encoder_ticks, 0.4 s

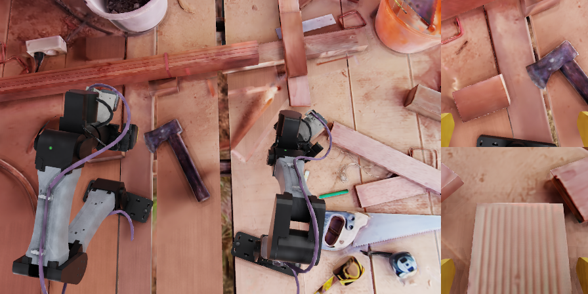R joints 12 95 41 -1 25 32, 371 -224 32, 60 -31 -74, -47 -88 -1, 93. L joints 9 50 65 -80 1 1, 168 255 217, 40 5 -91, 14 -99 0, 93. Camera 32 -79 1097, 20 7 -98, 32 -95 0
2181,3126,2514,2037,2338,2410,93,2153,2620,2783,1134,2055,2061,93

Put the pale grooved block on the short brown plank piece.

2165,3164,2548,2026,2334,2407,93,2153,2620,2783,1134,2055,2061,93
